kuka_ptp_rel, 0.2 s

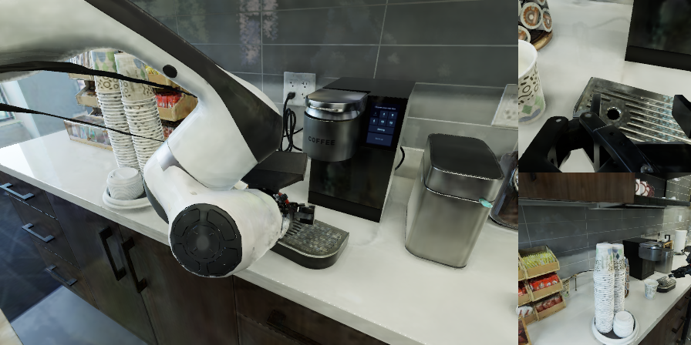R joints -44 11 3 -125 92 133 48, 576 -311 131, 84 25 -47, 30 -95 3, 70. Camera 167 -546 460, 71 52 -47, 58 -81 -2

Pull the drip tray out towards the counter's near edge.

PTP_REL {A1 0.03, A2 0.13, A3 0.00, A4 0.04, A5 0.15, A6 0.15, A7 -0.15}
GRIP(88.4)
